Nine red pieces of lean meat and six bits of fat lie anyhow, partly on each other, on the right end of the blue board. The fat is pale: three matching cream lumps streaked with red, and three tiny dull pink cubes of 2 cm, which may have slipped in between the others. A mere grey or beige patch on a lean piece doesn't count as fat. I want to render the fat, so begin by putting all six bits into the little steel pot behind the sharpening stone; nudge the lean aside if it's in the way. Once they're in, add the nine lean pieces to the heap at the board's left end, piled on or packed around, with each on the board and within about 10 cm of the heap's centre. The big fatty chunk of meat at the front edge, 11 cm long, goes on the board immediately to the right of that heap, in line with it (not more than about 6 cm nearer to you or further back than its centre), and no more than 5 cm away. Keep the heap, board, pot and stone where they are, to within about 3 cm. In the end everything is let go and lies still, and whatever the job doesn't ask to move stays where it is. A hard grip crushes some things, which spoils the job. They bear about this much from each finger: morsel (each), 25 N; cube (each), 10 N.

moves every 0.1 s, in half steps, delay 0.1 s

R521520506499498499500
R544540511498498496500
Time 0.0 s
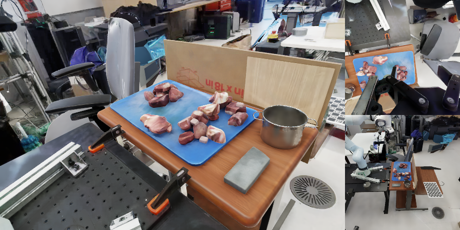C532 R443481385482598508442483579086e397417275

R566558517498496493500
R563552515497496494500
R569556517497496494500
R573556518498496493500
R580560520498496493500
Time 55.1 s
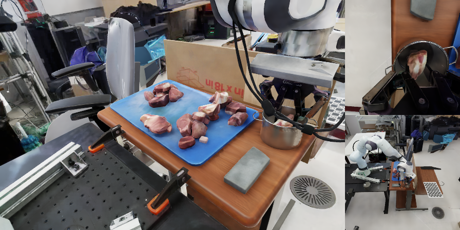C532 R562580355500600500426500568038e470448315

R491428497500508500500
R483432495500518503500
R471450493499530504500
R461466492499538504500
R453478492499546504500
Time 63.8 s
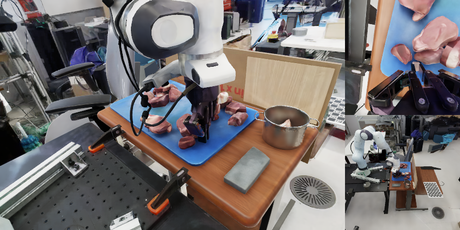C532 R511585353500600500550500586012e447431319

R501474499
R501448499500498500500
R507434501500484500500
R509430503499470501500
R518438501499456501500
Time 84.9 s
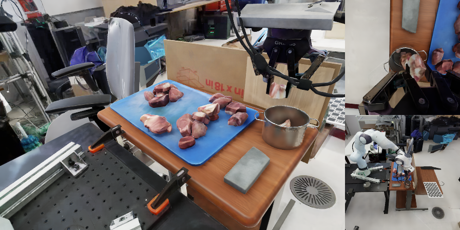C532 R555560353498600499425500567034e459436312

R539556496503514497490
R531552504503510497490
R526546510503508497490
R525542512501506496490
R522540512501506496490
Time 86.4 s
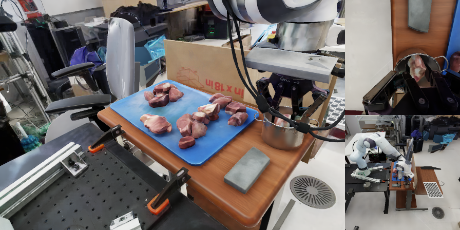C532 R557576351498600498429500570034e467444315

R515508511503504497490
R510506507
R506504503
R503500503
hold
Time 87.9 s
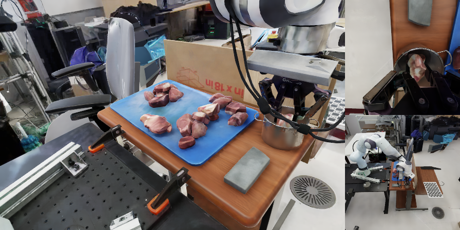C532 R560578352500600500430500571034e468446315

R497472497500500500511
R497448497500500500506
R496442499500502500500
R489444498499506501500
R469452504497512503500
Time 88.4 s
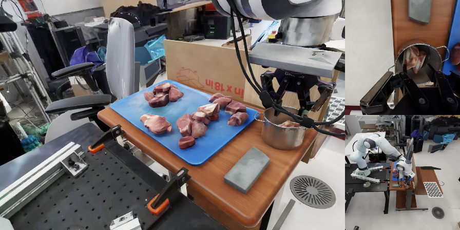C532 R561573353501600501430500572045e467444315

R455460510496516504500
R430466525496522504500
R415468536496526504500
R412472533496526504500
R409474533496528504500
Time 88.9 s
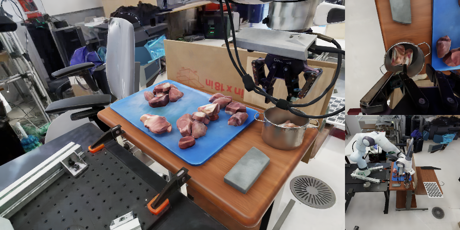C532 R553568361501600501441499581045e461440316

R409478533497530503500
R412480530496530502500
R411482535497532500500
R412484536497532500500
R418484533499530499500
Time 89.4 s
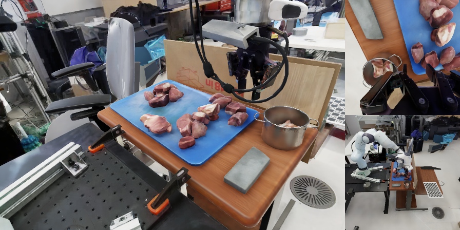C532 R540566369499600501456499590045e455436318

R438486519499522499500
R448488512497518497500
R458488507497516497500
R462490506497516497500
R465490506500514497500
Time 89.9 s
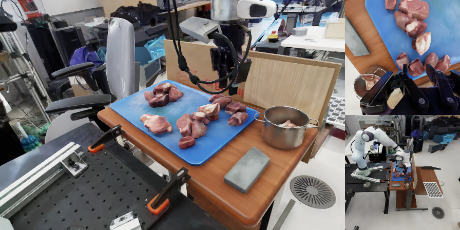C532 R530565376499600500469499595045e450433320

R469490504500512497500
R473490500500510497500
R474490498499508499500
R477490498499508499500
R477490498499506499500
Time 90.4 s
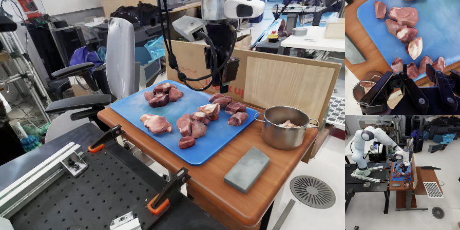C532 R525564379499600500475499597045e448432320

R480492498499506499500
R483492495
R487492491
R491492489
R492492488
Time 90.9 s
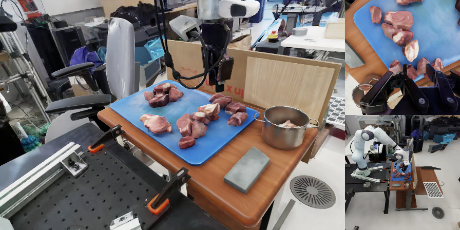C532 R523564381499600500478499598045e447431321

R492492488
R492492488
R493492490
R494494495
R497496497
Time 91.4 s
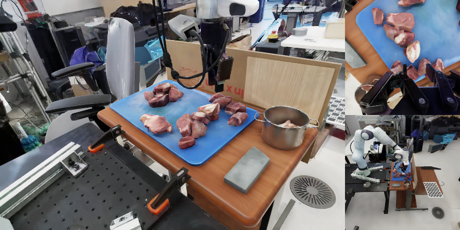C532 R523563379499600500478500598045e446431320

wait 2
R503504500
R503504500
R503504503
R503502503
R503502503
R503502503
R503502503
R489520500500504500513
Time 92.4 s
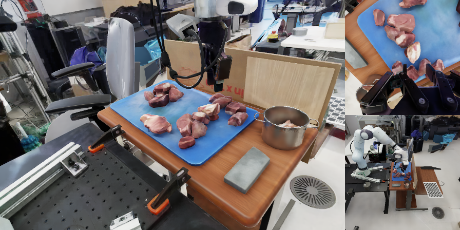C532 R522563379500600500478500598045e445430320

R476538497500510500513
R470554497500514500511
R470564497500514500500
R480550498500510500500
R489548500500508500500
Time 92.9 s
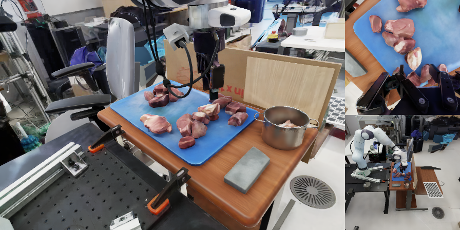C532 R519569378500600500484500599058e445431321

R497542503
R500540503
R499538504
R499534504
R499532507
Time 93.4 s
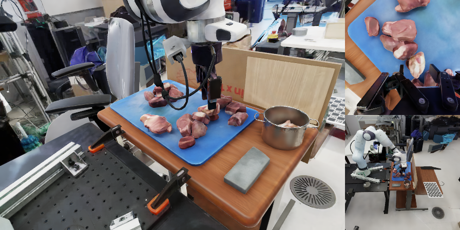C532 R518575377501600499486501599058e447433324

R499528507
R499528507
R499528510
R499522510
R499516510
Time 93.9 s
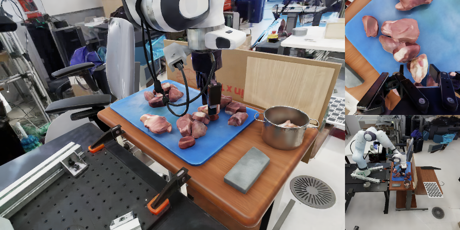C532 R518579377501600498486502599058e448435325

R499512510
R500508511
R500508511
R500508511
R502506507
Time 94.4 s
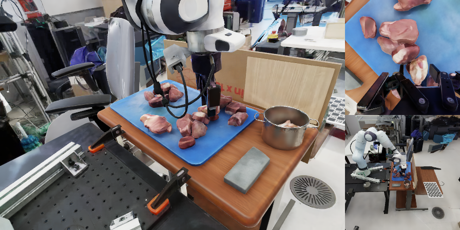C532 R517580377501600499487501599058e449436326

R502504504
hold
hold
hold
R500500497500498500460
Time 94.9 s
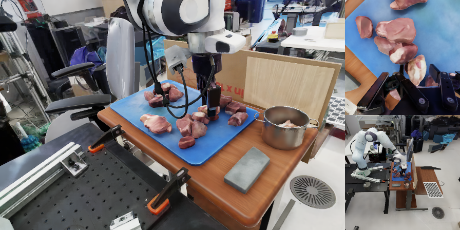C532 R518581378500600500487500599058e449436326

R500500497500500500460
R499500499500500500460
R499500499500500500460
R499500499500500500462
R499500499500500500465
